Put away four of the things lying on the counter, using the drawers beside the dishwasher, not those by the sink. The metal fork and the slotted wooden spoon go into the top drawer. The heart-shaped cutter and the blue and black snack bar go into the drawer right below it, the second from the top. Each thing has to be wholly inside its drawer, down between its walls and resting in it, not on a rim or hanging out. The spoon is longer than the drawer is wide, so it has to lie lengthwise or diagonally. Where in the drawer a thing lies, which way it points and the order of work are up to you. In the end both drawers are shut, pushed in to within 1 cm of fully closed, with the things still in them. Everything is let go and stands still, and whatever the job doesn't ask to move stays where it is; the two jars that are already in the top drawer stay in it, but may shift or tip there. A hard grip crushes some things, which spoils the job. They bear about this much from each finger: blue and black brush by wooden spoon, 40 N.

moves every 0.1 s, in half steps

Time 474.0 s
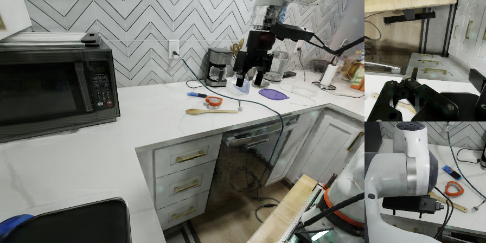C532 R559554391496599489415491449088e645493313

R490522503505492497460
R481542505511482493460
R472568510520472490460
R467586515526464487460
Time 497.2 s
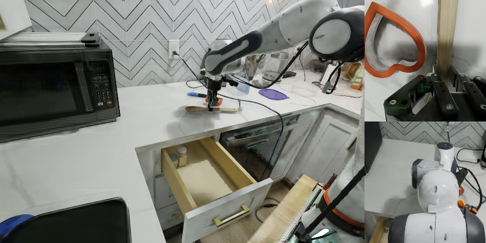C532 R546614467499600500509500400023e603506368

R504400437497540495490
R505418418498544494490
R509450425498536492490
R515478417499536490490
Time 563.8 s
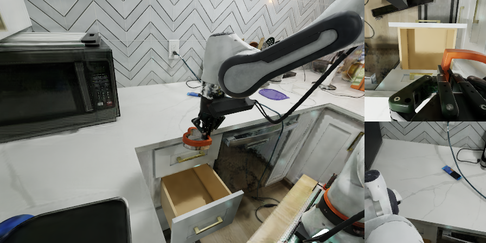C532 R530604384501600499409501458007e625491330

R493582504
R489590507
R489600507
R489580507
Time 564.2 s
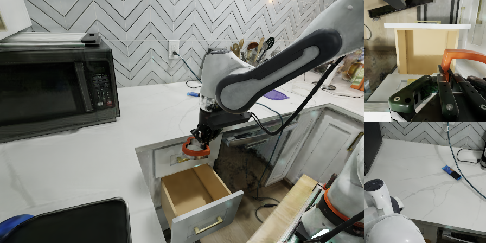C532 R530616384501600498409500458007e620491334

R489584507
R490586509
R490596509507498502493
R492578508
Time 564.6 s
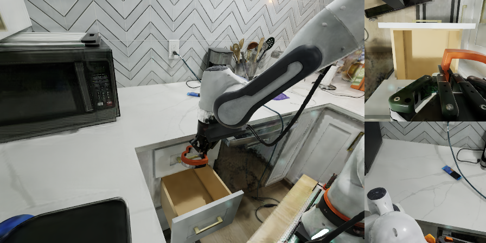C532 R529626384500600498409499459007e615493339

R492582508
R490586509
R490596511
R492580508
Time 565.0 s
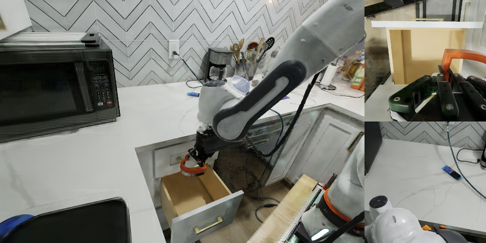C532 R529639384500600498409500459007e608496345

R492584510
R491588513
R491598513
R489580511
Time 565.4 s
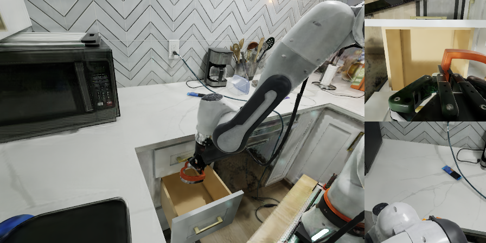C532 R530651385501600499409500459007e601500352

R486586508
R482588509
R480598510
R481580507
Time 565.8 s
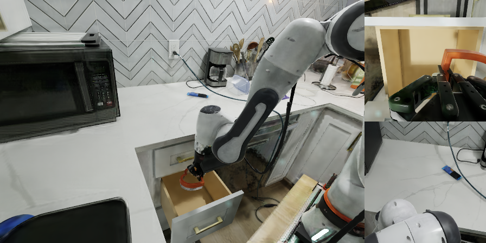C532 R530662385501600499409501459007e594505357

R482586509
R480590511
R478600512
R480584510
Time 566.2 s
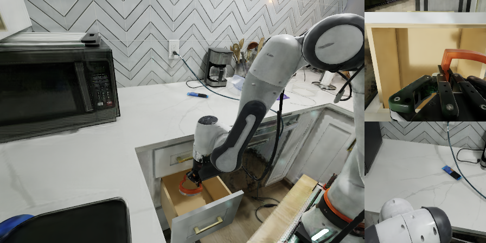C532 R530674386501600499409501459007e586513362

R481590507
R481594505
R483602505
R484584502
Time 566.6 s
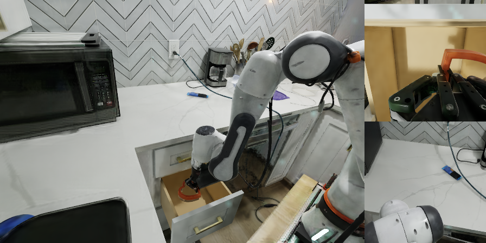C532 R530686387501600499409501459007e579522365

R484590502
R484594502
R484598502
R484606502
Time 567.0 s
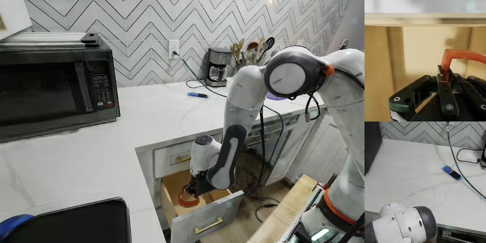C532 R529697387502600500409501460007e572531368

R483612505
R483592505
R477586516
R474582526
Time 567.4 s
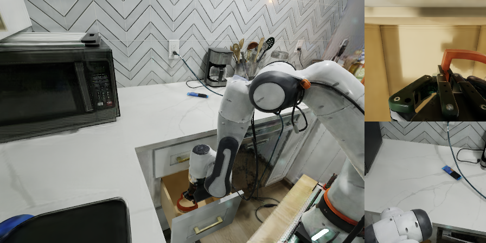C532 R529708388502600500409502459007e568541370

R471586532
R473592532
R479576522
R483576515
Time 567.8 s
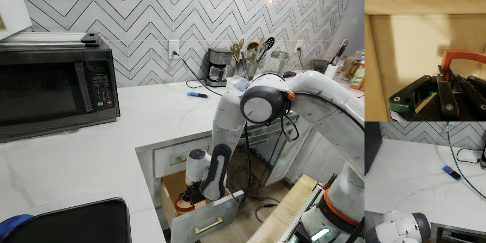C532 R526719393502600501408502460007e565552372

R486570510497494503493
R487566506497494503493
R491560505497494503493e498562515
R492550500497494503493
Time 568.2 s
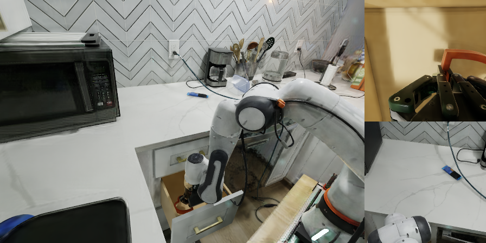C532 R525727394502600501408502460007e564560374

R492544500497494503493
R491538498497494503493
R491534498497496503493
R493532498
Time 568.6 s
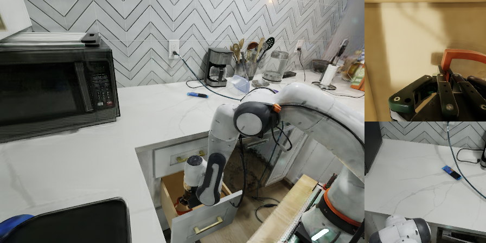C532 R525730395501600501408502460007e564564374

R494532500
R496532499
R495528497
R497522497
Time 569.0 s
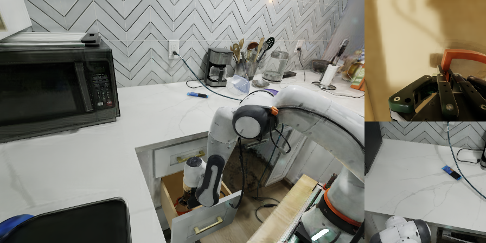C532 R524733396501600501408501460007e564567374

R498518494
R500514494
R500512492
R502512491
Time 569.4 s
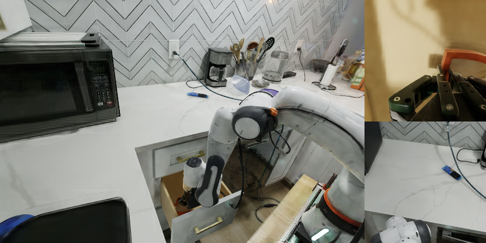C532 R524734396501600501409501459007e564568374

R500510492
R500508492
R499504496
hold
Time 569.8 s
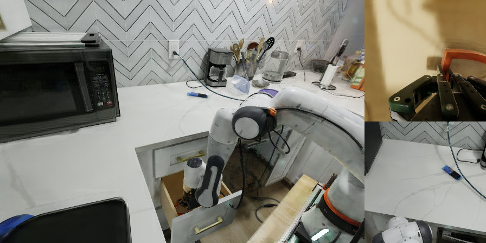C532 R524735395500600499409500459007e564569375

hold
hold
hold
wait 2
R500498500502500499521
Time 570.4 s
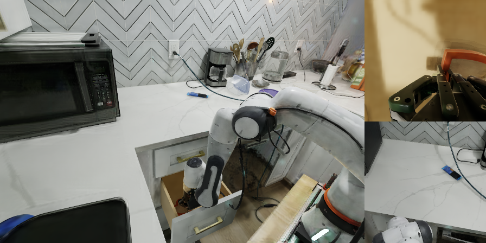C532 R524735395500600499409500459007e564569376

R500498500502500499521
R500498500502500499519
R500498500502500499510
R504470493
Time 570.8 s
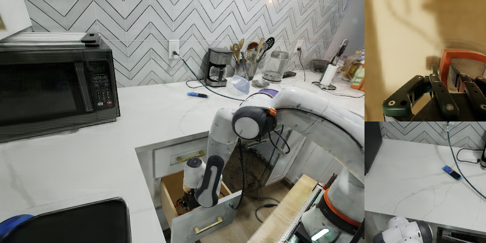C532 R524735395500600499409500458028e564568375

R508440485
R511408480
R515384479
R522378473
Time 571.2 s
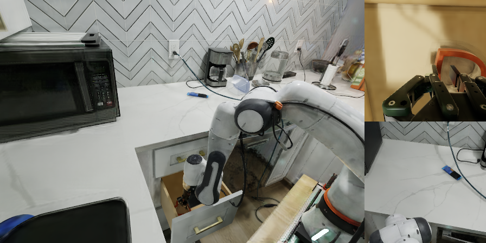C532 R523726393500600499410500457028e564560374

R530382465
R535388460
R536392457
R531376469
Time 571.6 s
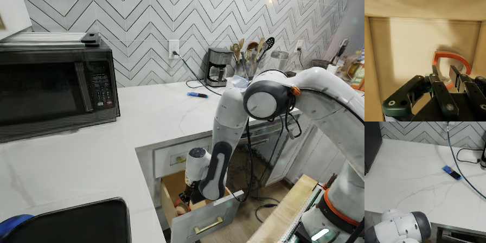C532 R525713389500600499410500457028e567546370

R524358481
R522336490
R522320490
R522362488
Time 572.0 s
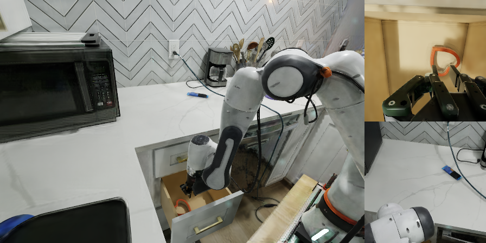C532 R525693388500600501410500457028e573529366

R523358486
R526356487
R522340490
R521324492
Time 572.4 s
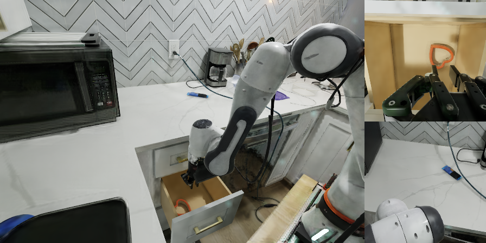C532 R525674387500600500409500458028e584514361

R523316494
R525314493
R530318496501500502472
R533322501502500501472
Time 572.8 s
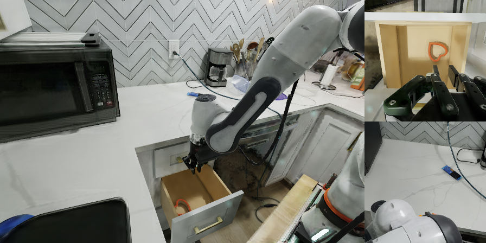C532 R525648387500600499409500459019e600501351

R545328515504502501476
R553334529507504502486
R561340542509508504495
R563344549511510503500
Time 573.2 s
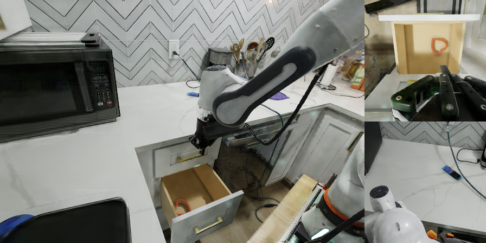C532 R530624391500600501408500461000e615493340

R559358573516514506500
R550370594520520507500
R534408605522522506500
R522440612524522504500
